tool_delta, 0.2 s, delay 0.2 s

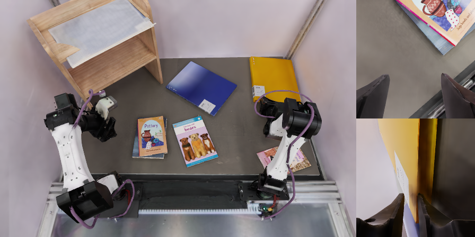R 403 928 617, 22 35 91, -8 94 -34, 16. L -302 744 373, 45 77 45, 72 -1 -70, 59. Camera 954, -4 87 48, 100 4 0

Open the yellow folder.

R501491495507501501484 L500500500500500500501
